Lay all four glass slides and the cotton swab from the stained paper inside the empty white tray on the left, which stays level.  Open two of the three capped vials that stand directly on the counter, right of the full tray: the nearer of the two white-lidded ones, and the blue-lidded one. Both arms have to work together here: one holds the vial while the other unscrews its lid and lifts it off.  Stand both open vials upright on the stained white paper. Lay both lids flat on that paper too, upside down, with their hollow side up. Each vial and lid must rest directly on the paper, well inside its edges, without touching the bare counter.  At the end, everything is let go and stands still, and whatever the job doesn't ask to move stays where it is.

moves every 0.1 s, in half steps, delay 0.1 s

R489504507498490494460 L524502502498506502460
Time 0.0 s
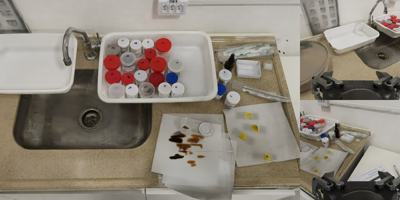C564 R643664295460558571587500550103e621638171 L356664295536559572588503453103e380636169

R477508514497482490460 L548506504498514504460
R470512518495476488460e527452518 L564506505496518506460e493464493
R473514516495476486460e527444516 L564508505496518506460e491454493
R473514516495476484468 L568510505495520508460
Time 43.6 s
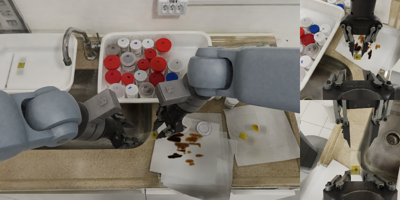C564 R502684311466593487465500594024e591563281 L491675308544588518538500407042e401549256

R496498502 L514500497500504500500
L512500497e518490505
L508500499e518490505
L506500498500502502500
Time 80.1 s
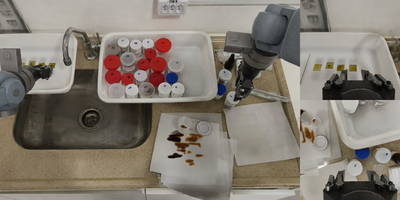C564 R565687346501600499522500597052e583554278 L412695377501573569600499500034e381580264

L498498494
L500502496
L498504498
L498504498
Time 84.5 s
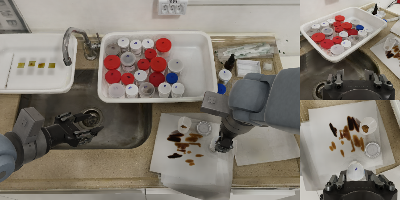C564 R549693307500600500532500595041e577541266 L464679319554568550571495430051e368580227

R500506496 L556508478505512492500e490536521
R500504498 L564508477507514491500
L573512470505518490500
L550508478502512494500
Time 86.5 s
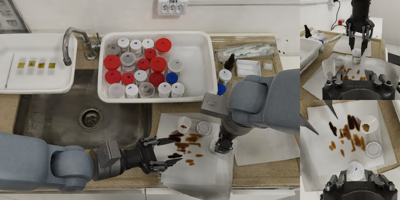C564 R549695306500600500532500595041e576542268 L522688301586544525529497404051e388596279

L538516507502506498500
L543516509502506496500
L545516510502506496500e534532531
L535514509
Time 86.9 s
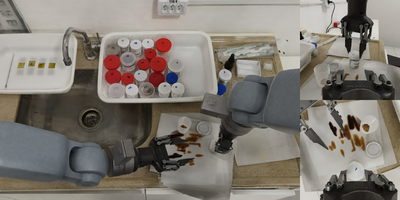C564 R549695306500600500532500595041e576542268 L531692302588541522525499403051e396601287

L530510506502504498500
L526508504
L518506505
L514502501
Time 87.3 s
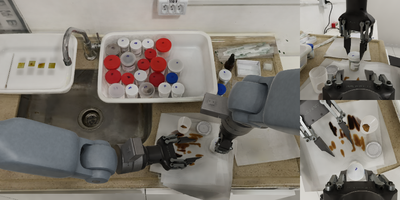C564 R549695306500600500532500595041e576542268 L536694303589540521523499403051e400605291

L514502503500502498500
L516502501
L514504503
L514504501502502498500
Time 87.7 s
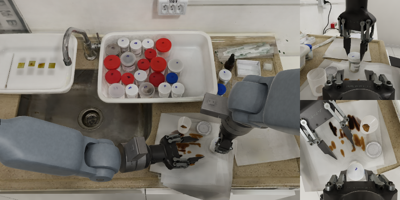C564 R549695306500600500532500595041e576542268 L539696304590540520522499402051e402606292

L512502503
L508500501
L506498500
L504498498
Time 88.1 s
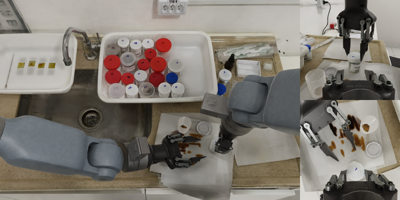C564 R549695306500600500532500595041e576542268 L540696304590539520522500402051e404607293

L504496498
L504496498
L504496498
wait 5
L520508504
L540518507
L546522508
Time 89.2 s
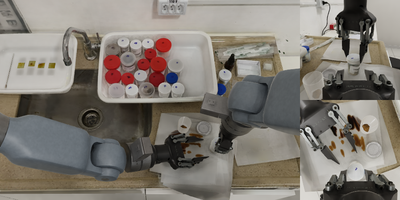C564 R549695306500600500532500595041e576542268 L543696304590539520521500402051e406608295

L539522511
L531518511
L523514510
L511508507500500500460
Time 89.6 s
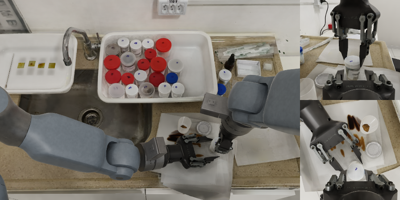C564 R549695306500600500532500595042e576542268 L551700305590538519521500402051e413612298

L502504504500500500460
L498504502500500502460
L498504500500500500466
L498504500500500500466
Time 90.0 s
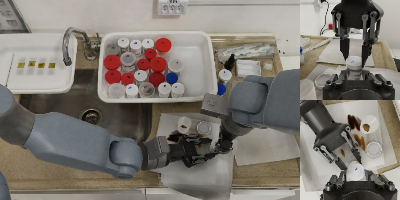C564 R549695306500600499532500595042e576542268 L552700306590539520521500402036e414613299

L498502500500500500466
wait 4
R500498500500454500490
R500498500500406500490
R500500498500390500490e524508500
R500500500500390500490e534512501
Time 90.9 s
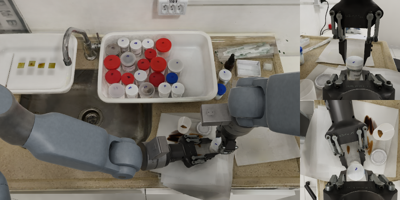C564 R549694306501600500477500597041e576542268 L552700306590538520521500402036e414613299

R498500500500392500490
R500500500500392500490
R500500500500392500490e530512500
R500500500500392500490e546520500
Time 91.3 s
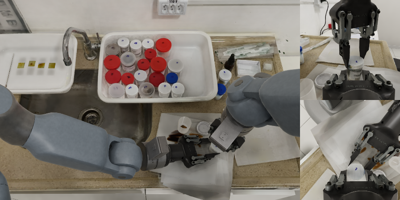C564 R549694306501600501413500549041e581544268 L552701306590539520521500402036e414613299

R500500500500392500490
R500500500500392500490
R500500500500392500490e564536501
R500502498498392500490e572546502
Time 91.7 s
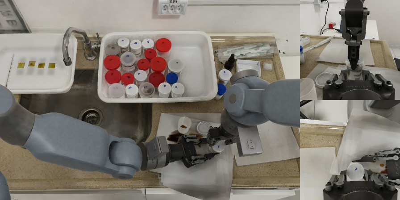C564 R549694307500600501402500479041e588548268 L551701306590539520521500402036e414613299

R500492498498440502490
R502482498500484500490
R502478502e465464483
R500480502e451456484
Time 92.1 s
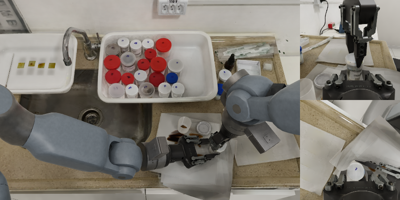C564 R549692306499600500416500446041e595551266 L552701306590539519521500402036e414613299

R504484502
R504486502
R502488500e461472489
R500488500e447466488
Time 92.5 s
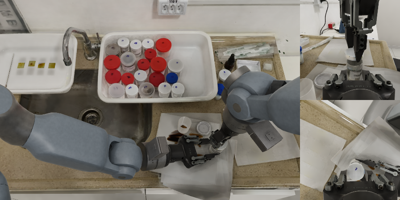C564 R548689306499600501416500445041e589546264 L552701306590539519521500402036e414613299

R506486502
R504492502
Re474488496
Re474488498
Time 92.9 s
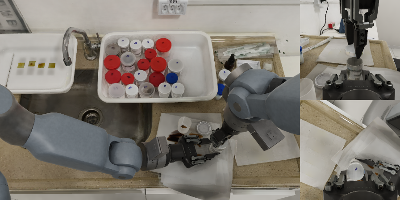C564 R548687306499600501416500446041e583541262 L552701306590539520521500402036e414613299

R504498502
hold
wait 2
R498486500497508516490 L500502500
R496472500495514532490 L500504500
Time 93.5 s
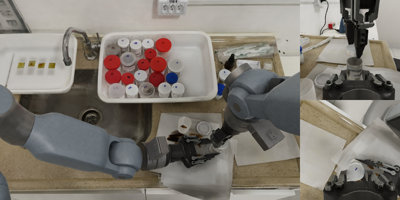C564 R548687306498600500416498446041e582540261 L552701306590539520521500402036e414613299

R498470504495518536490e562506457 L500504500500500500520
R494474504495516536490e537502465 L500502498498500500520
R492482505497516534490 L479490492498502500517
R490488505497518536490 L455480488498502500505
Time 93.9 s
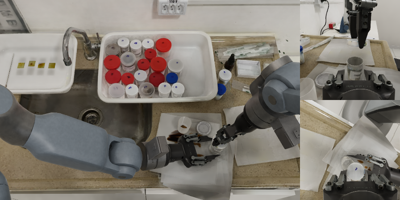C564 R547681306473596498414475455041e594542254 L551701306590539519521500402051e413613298

R486488501495516536490e539520487 L449474490498502496500
R486488503495516536490e527516492 L457472487496506494500
R490490503495516534490 L465474491495506492500
R490490501495516536490 L474474498493506489500
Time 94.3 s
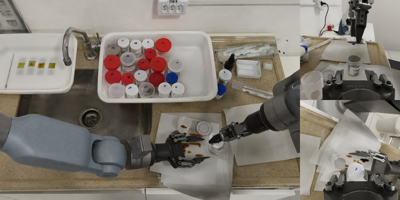C564 R543679305449586499419452466041e603547251 L542696304592536516519497402054e404609294

R488490501495516536490e539532495 L480476498491510487500
R486490503495518536490e532530501 L479476506491510487500
R488492501493516534490 L477476512491510485500
R488492499493516536490 L479474508491510485500e470520478
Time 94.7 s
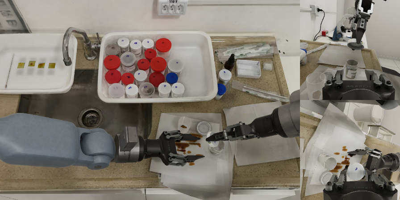C564 R540676305429570503432431476041e612555249 L537690303596528507510489401054e398609290

R488492501495516536490 L479476510491510485500e470528478
R488492501495516536490 L479474506489510483500
R488492501493516536490 L479474510489510483500
R488492501493516536490 L479474510489510485500
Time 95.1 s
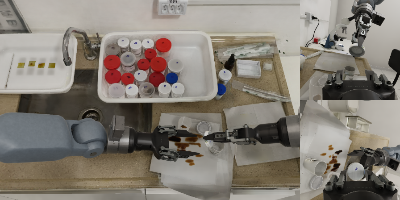C564 R536674305414549509450415486041e622566247 L533684304599517497500481402054e393613286

R488490501495518536490 L479474510491510485500
R488490501495518536490 L479474508491510483500e489530489
R488490501493516536490 L479476508489510483500e491534489
R488490501493516536490 L479478508489510485500
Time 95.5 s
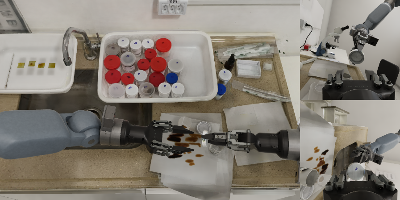C564 R533671305405523519475403495041e631581244 L529678304599502487488473404054e392617285

R488490503495516536490 L479476508491510485500
R488492501495514534490 L481478509491510485500
R494496502496510522490 L490488505495506492500
R496498502497508518490 L494490504494504494500
